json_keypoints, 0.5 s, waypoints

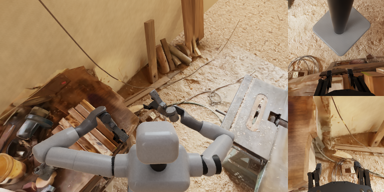R 463 30 136, 65 55 -53, 67 -74 4, 72. L 210 201 78, -27 -35 -90, -75 67 -3, 36. Camera -140 43 1194, 53 1 -85, -1 -100 -2
{"right": {"points": [385.5, -35.8, 199.3, 432.4, 64.1, 133.5, 493.7, -4.2, 137.6]}, "left": {"points": [242.5, 243.3, 185.8, 189.0, 219.8, 77.4, 230.5, 182.8, 79.2]}}

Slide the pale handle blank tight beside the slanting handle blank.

{"right": {"points": [385.4, -35.8, 199.1, 432.5, 64.0, 133.2, 493.7, -4.5, 137.4]}, "left": {"points": [266.3, 263.8, 235.4, 217.2, 288.2, 119.1, 278.9, 219.6, 115.3]}}
